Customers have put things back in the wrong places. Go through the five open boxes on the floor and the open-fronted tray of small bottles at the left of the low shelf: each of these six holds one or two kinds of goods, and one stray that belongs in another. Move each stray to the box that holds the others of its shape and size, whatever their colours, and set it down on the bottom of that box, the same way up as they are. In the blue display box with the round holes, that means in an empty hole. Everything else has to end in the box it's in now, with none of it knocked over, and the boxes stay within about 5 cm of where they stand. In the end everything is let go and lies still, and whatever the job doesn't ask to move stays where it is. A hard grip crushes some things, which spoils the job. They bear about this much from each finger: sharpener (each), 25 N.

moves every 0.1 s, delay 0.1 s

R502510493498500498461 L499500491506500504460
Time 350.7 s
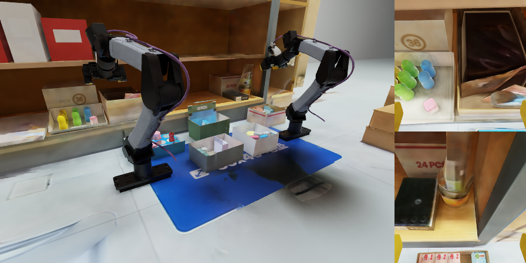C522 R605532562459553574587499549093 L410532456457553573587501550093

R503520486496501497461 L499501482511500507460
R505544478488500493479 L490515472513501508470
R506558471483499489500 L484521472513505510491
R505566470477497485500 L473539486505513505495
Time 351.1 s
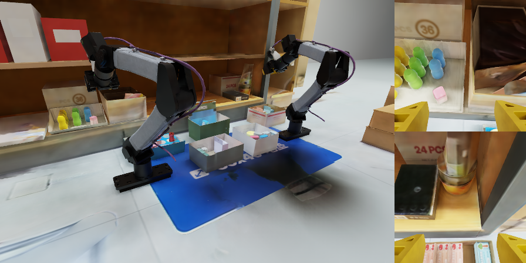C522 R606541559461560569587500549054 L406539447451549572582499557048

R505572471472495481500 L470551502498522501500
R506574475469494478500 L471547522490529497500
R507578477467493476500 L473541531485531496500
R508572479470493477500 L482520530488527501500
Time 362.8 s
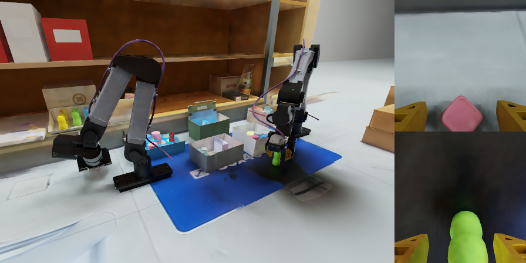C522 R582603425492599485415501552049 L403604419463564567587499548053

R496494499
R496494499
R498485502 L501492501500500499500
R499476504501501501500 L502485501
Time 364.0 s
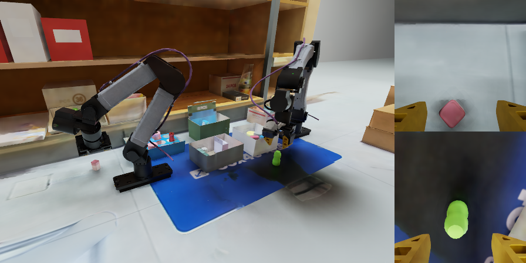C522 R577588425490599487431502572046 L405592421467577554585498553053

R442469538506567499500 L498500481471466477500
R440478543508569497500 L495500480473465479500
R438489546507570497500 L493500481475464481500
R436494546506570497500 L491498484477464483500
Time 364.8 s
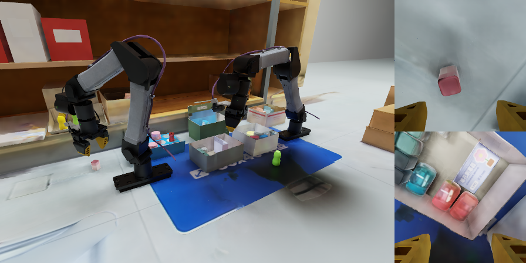C522 R536578439487599503547504588046 L404593420496599510544493589053

R483520524504545497500 L497506492491484496500
R491516520505536498500 L495501494492490499500
R497509516505524498500 L493497495493495502500
R499504514505516499500 L492496495494497503500
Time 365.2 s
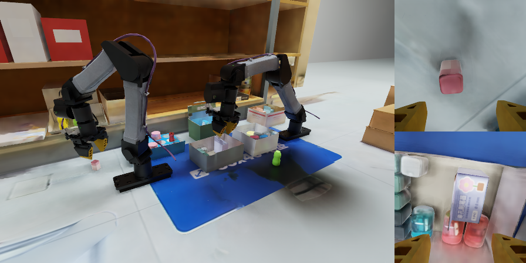C522 R529585443492599507578502563046 L405595419503600506530493595053

R500502514505511499500 L493497494494498503500
R500501515505508499500 L494497494494498503500
R500501515506507499500 L494498495494499502500
R500501515506506499500 L496499496496499502500
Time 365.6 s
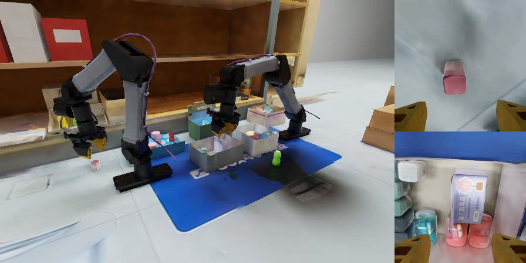C522 R529586443493599507582502557046 L404595419502600504528496596053

R500501513505505499500 L498499497
R500501510504503499500
R500502506503501499500
R500501502
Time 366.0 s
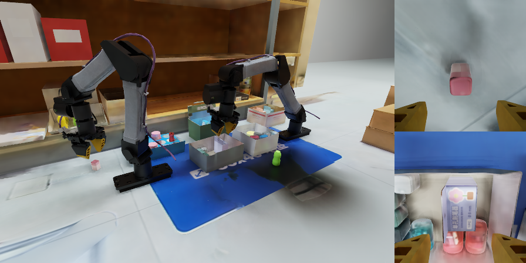C522 R529586446494599511585499553046 L403594418501600500527500596053

hold
hold
hold
hold
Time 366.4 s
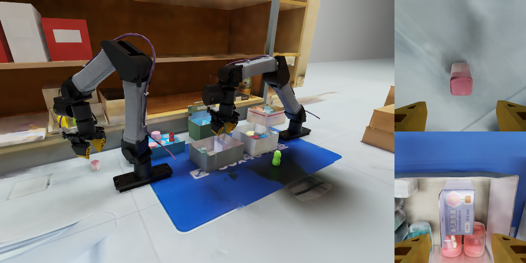C522 R529586446494599512585498553046 L403594418501600500527500596053

R497507499499500501500 L498509501
R495514498 L496518502501501501500
R495520499 L496524502
R496525499 L497529501
R497528500 L496526502
R496526499 L495522502
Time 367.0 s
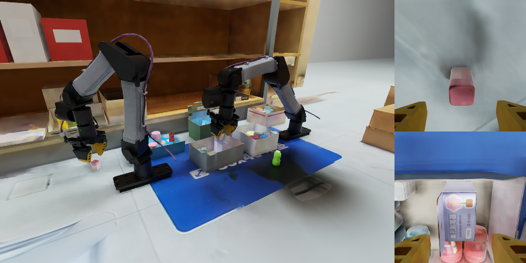C522 R529590446495599513585498553046 L404599417501600500527500596053

R495524499 L496518502501500501495
R495523498 L498516501500501500495
R497520499 L499513501500501500495
R499518501499500500500 L500510501500501500495
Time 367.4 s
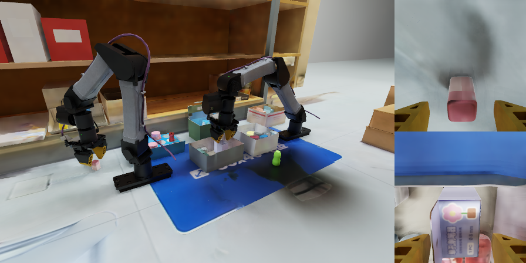C522 R529595446495599513585498553046 L403603418501600500527500596049

R499514501 L500509501500501500495
R498510500 L500508500500501500495
R499509500 L500508500500500500495
R500509500 L500508500500500500495
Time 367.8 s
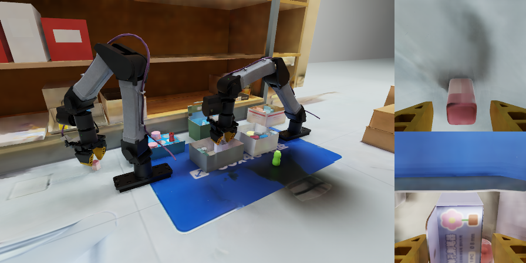C522 R529597447494599513585498553046 L403603418500600500527500596042

R500509500 L500507500
R500509500 L499505500
R500507500 L499502500
R499505500
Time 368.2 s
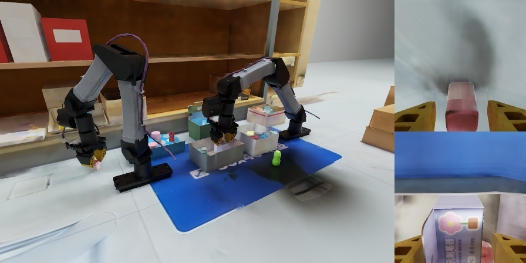C522 R529598447495599513585498553046 L403605418501600500527500596038

R499502499
hold
hold
hold
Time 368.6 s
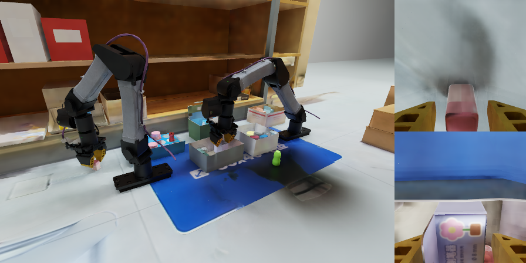C522 R528599447494599512585499553046 L403605418500600500527500596038

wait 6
R501500499500500500495
R501500499500500500495
R501499499500500500495 L501500500500500499495
R501499499500500500495 L501499500500500499495
R501499500500500500495 L501499500500500500495
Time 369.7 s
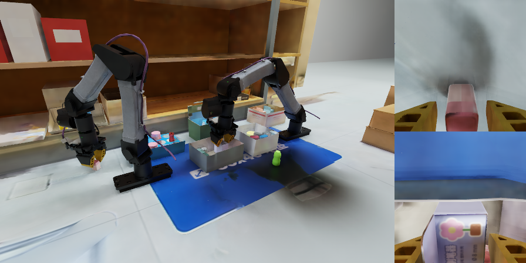C522 R528599447494599512585498553039 L403605418500600500527500596035

R501499500500500500495 L500499500500500500495
R501499500500500500495 L501499500500500500495
R501499500500500500495 L500499500500500500495
R501499500500500500495 L500499500500500500495
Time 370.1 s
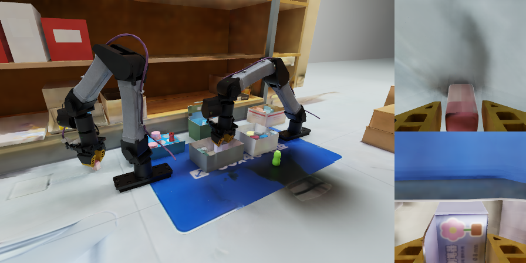C522 R528599447494599512585499553033 L403605418500600500527500596028

R501499500500500500495 L500499500500500500495
R501499501500500500495 L501499500500500499495
R501499501500500500495 L500499500500500500495
R501499501500500500495 L501499500500500500495
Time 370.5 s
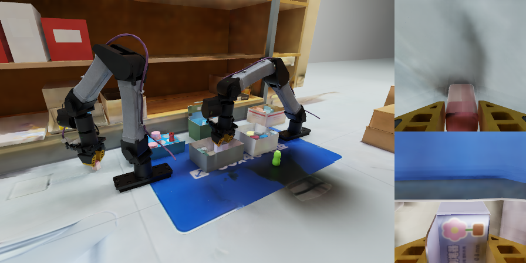C522 R528599447494599512585499553030 L403605418500600500527500596023

R501499500500500500508 L500499500500500500495
L500499500500500500508
R503494501500500499500
R504488502501500498500
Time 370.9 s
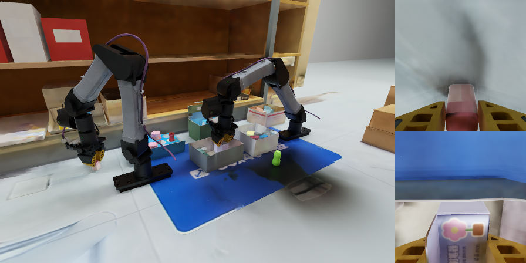C522 R528599447494599512585499553030 L403605418500600500527500596022

R505483502
R505477502
R501470501 L501493500500500499500
R497465499 L503487499
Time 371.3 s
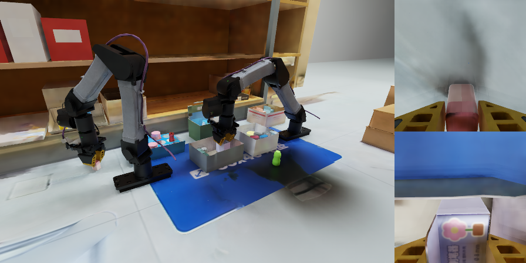C522 R530597448497599514585495552030 L403605418501600500527500596022

R498461499500500501500 L502482500
R499459500 L498479501
R501460501 L499473503501501503500
R503465502 L502470503501501503500
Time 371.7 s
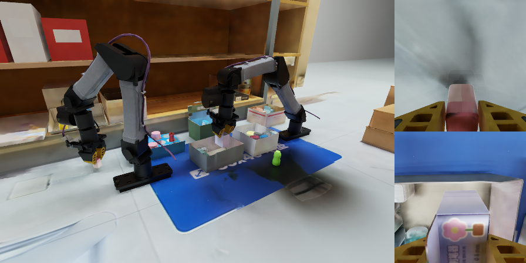C522 R529587447495599512585498553030 L405601417503600499527500596022

R502470502500500498500 L516462507501504505500
R500473501499501499500 L528457511501506507500
R507476510498503499500 L546454516501509507500
R513476519498505498500 L556454517501510506500
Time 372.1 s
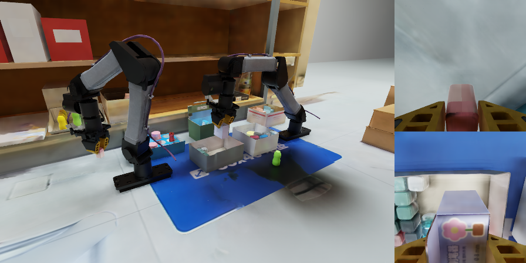C522 R527577446492599510585501553030 L410590420497600501534500594022

R530472539497509497500 L564458517500510502500
R540458554495512500500 L567462515499508500500
R549447564494515504500 L566469513497506497500
R546444563494517509500 L563474512496503497500
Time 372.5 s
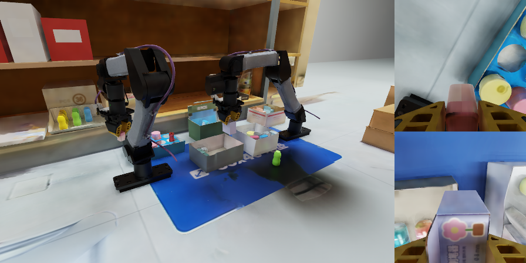C522 R539575459505599512588490546030 L431577429494600505554499584022

R549456562497518508500 L560478510496500497500
R553468562499519505500 L559479511497499497500
R555476562501519504500 L563481515497499497500
R557478562502520505500 L569481519498499496500
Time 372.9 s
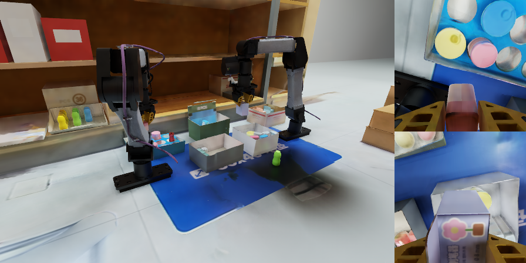C522 R557563481504600509596494528030 L453570433498600503567500574022

R561481561503521505500 L576485521498499496500
R564483562505521504500 L581487521499499495500
R562489563507521503500 L583492519499499495500
R559493564508520503500 L585495520500500494500
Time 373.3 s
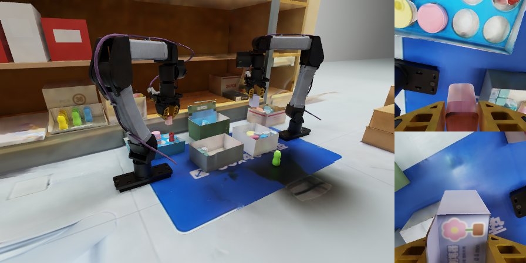C522 R576559500502600508600498503030 L476565438497600497576504565022

R560499566509518501500 L587504521502500494500
R561502566509517501500 L589511522503501494500
R559508566508516500500 L586525518504501495500
R554512567507514500500 L583535517504501495500
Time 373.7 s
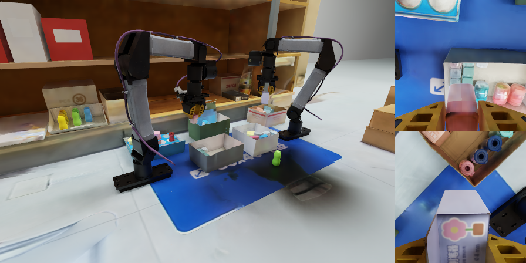C522 R596561521505599509596498472030 L502567443497600497581505559022

R545517565507511501500 L569547512503501495500
R539519564508508502500 L559552510503500495500
R528520555507504501500 L544554507504499494500
R521520549506502501500 L532557503503499495500
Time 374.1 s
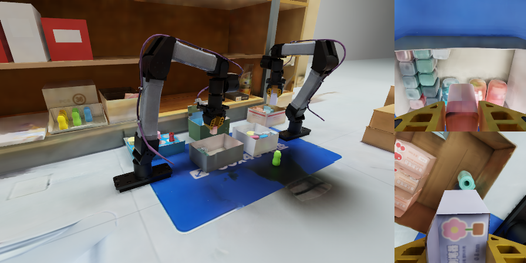C522 R614569538508599507587496450030 L520581444496600497583505555022

R512517539506500502500 L521551502502499496500
R507514532506500502500 L518541504502498496500
R504511526506500502500 L515525505502498496500
R502511522505500502500 L513516504502499496500
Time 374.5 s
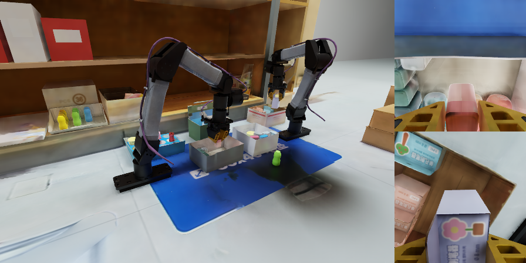C522 R620576546509599506584495446030 L524594444497600497583504555022

R501512518505500502500 L510511502501499497500
R500512516505500502500 L507510501
R498506514505499502500 L506510500
R498501514506499502500 L505510499
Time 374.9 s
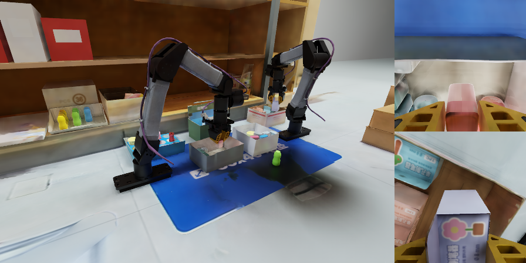C522 R621582548509599505584495446030 L525595445499600499583501556022

R498497513506499501500 L504509499
R498496512505500501500 L503506499
R498496511505500501500 L502502500
R499496511505500501500
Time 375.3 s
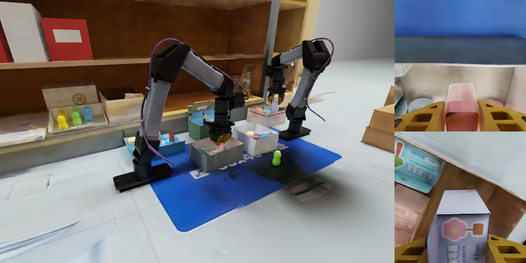C522 R621582549509599507584496446030 L526597445499600499583501556022

R499496510504500501500
R499496507503500501500
R499496505
R499496504
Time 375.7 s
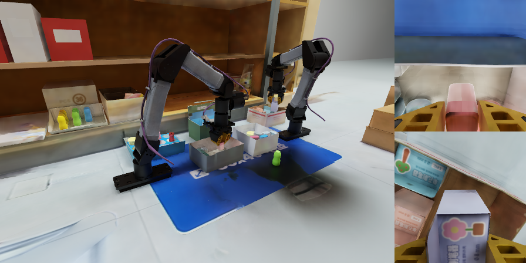C522 R621582550508599509584498446030 L526597445500600499583501556022

R499496503
R499496503
R499497503
R500498502
hold
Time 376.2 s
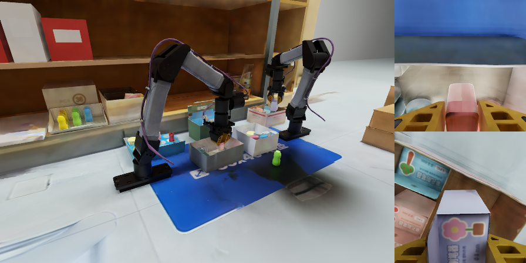C522 R621582551508599510584499446030 L526597445500600499583501556022

hold
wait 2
R501505501501500500500 L502509500
R502511503 L504518500501500499500
R502516502 L504522499
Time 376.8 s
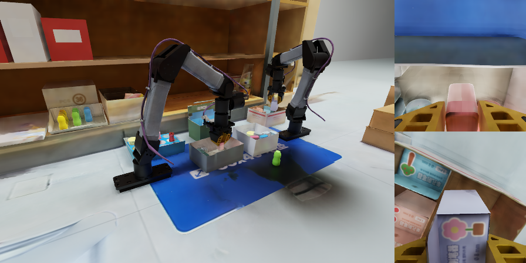C522 R621581551507599511584500446030 L526598445499600499583501556022

R502522498 L504522499
R502527494 L505514501501499498500
R502528494 L504509502
R501527495 L504505502
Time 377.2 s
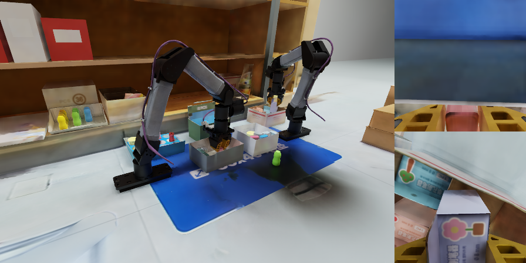C522 R621585552507599512584501446030 L526604444498600499583502556022

R501527496 L503504501
R501527496 L502503501
R501526496 L502503501
R501525495 L502503501
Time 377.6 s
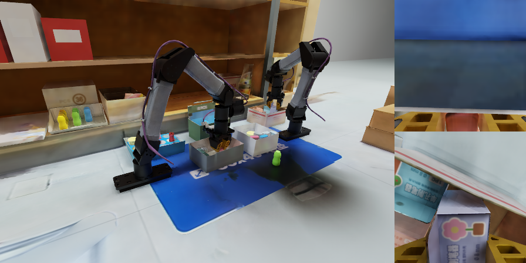C522 R621592552507599512584500446030 L526605444499600499583502556022

R502523495 L503503501
R502521493 L502503501
R502518492 L502503501
R502514491 L502503501
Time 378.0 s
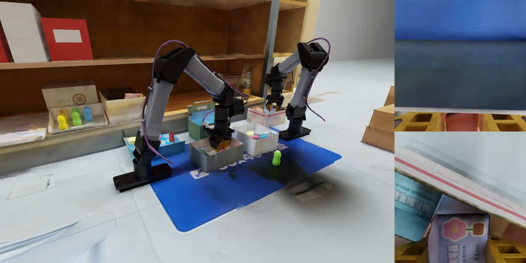C522 R621596552507599512584501446030 L526605444499600499582502556022

R502511492 L502503501
R502509492497500499500 L502503501
R502509491497500499500 L502503501
R502509491497500499500 L502503501
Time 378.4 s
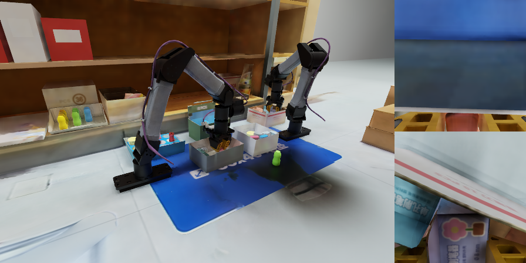C522 R621597552507599513584501446030 L526605444499600499582502557022

R502508491497500499500 L502503501
R502507492 L503503501
R501504495 L502503501
R501503497 L502503501
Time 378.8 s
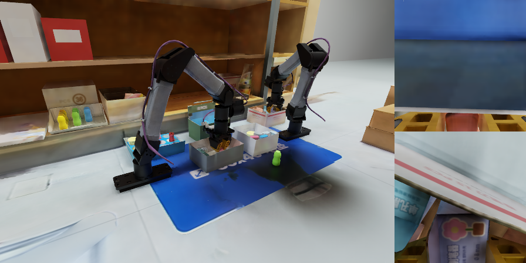C522 R621599551507599511584500446030 L526605444499600499582502557022

R501502498 L502503501
R501501498 L502503501
R500501498 L502503501
R500501498 L502503501
R501501499 L503503501
L502503501
L502503501
L502503501
R500501499500500500514 L502503501501500499525
R500501499500500500513 L502503501501500499525
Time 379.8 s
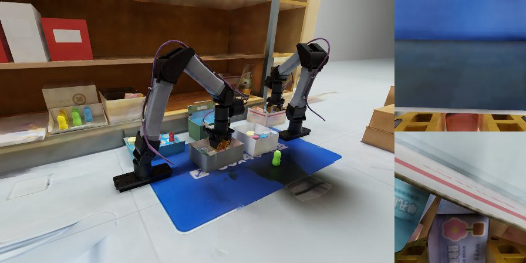C522 R621599551508599511584499446032 L526605444499600499582502557027

R500500500500500500507 L502502501501500499515
R499498502 L503500501
R499497502
R500498502
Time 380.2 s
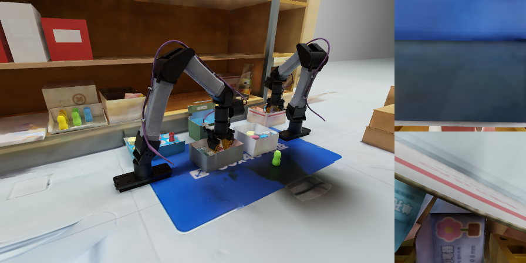C522 R622600550508599510584499446042 L527605444500600500582500557047

R500492501 L498492499499500501500
R500486499500500500500 L497484499
R500481499 L497476499
R500476499 L497469499
R500474500 L498464501500500501500
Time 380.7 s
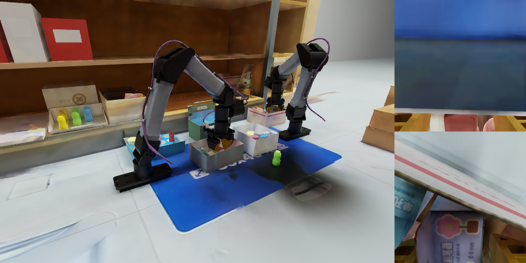C522 R622599550508599509584498446042 L526604443499600499582502557047

R500472500 L496461501501501501500
R500472500 L491456502502505501500
R500472499 L486453501502510501500
R500472499 L473446504504520502495
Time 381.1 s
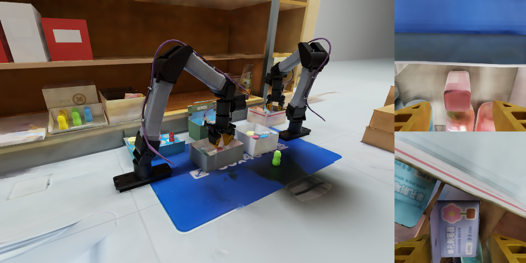C522 R622594550508599508584498446042 L527598444498600498583503556047

R500472498 L461441508506530502495
R500472497502500499500 L445442517511538502495
R501472496 L433445526515542502500
R502471494503500499500 L420465529515540504500
